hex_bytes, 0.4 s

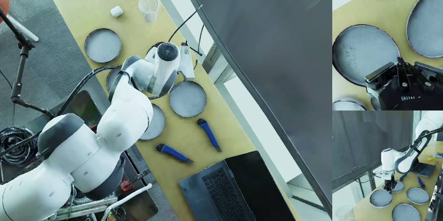R 3 1140 307, -1 100 2, 16 2 -99, 2. Camera 1185, 0 99 14, 100 0 0

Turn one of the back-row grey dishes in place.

9237D68127EE80548CFFF
